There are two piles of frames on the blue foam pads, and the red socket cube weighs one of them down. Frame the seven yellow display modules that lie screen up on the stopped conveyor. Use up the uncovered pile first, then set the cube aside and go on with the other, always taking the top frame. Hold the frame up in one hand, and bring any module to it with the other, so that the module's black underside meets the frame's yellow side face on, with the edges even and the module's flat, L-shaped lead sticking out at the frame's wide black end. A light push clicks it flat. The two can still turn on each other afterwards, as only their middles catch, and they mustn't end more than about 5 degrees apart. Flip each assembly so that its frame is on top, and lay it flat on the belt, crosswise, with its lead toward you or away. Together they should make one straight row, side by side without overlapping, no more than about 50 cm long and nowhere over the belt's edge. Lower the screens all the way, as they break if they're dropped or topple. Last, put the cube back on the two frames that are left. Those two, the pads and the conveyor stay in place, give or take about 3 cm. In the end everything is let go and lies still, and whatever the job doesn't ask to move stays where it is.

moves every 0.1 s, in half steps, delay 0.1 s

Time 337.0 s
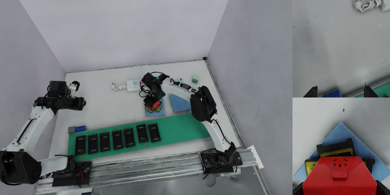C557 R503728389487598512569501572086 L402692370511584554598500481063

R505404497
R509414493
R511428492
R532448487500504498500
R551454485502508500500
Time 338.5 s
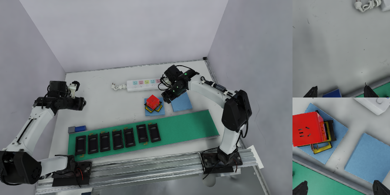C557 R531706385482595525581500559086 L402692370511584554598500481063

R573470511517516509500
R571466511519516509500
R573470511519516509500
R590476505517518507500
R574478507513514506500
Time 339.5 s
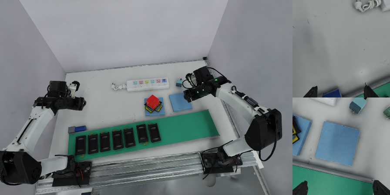C557 R560698384484590541592499539086 L402692370511584554598500481063

R544484503513504508500
R545492499509504507500
R542488500509504505500
R534486503509502505500
R526490502509500505500
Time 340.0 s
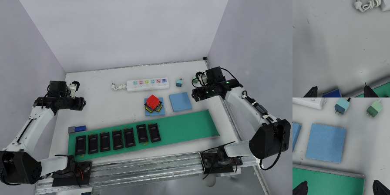C557 R570695383484587547594500533086 L402692370510584554598500481063

R522494501507500505500
R520496501508498503500
R518494503508498503500
R520494503508500503500
R518494503508500503500
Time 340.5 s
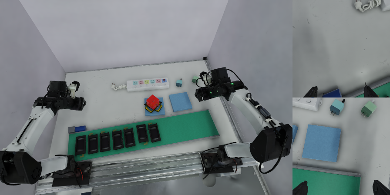C557 R573694383484586549595500531086 L402692370510584554598500481063

R512496502506498503500
R506496503506496503500
R503498505506496503500
R503498505506496503500
R503498505506498503500
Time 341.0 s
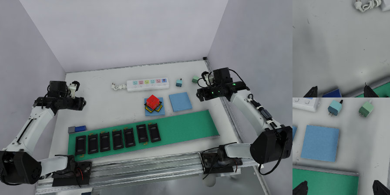C557 R575694383484585550595501530086 L402692370510584554598500481063

R502498502
R500496502
R498498502
hold
hold
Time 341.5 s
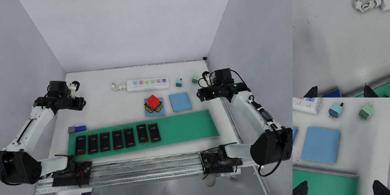C557 R575693383482584552595501531086 L402692370510584554598500481063

hold
hold
hold
hold
hold
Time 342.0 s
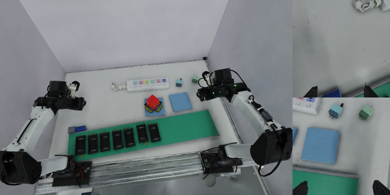C557 R575693383482583552595501531086 L402692370510584554598500481063

hold
hold
hold
hold
hold
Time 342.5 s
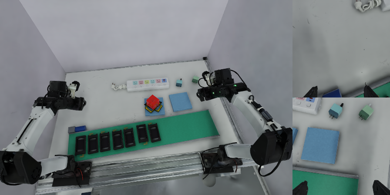C557 R575693383482583552595501531086 L402692370510584554598500481063

hold
hold
hold
hold
hold
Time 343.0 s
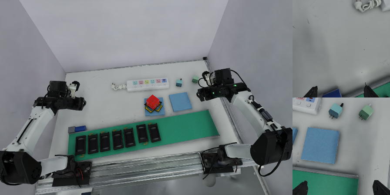C557 R575693383482583552595501531086 L402692370510584554598500481063

done
